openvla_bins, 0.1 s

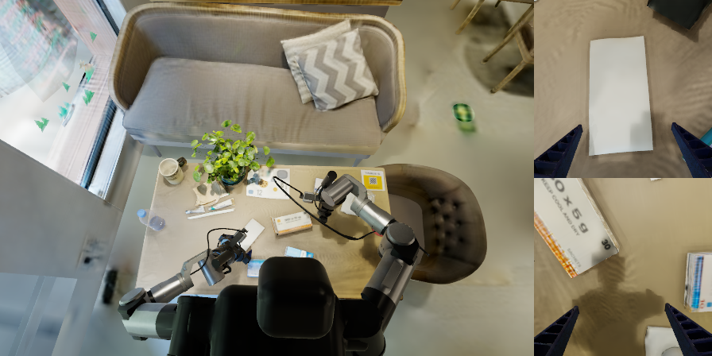R 245 142 1292, -13 35 93, 25 -89 38, 94. L -112 300 1304, 38 -12 92, 76 60 -24, 99. Camera 1355, 0 -38 -92

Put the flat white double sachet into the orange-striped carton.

128 128 128 128 128 128 233 127 128 129 128 128 128 246
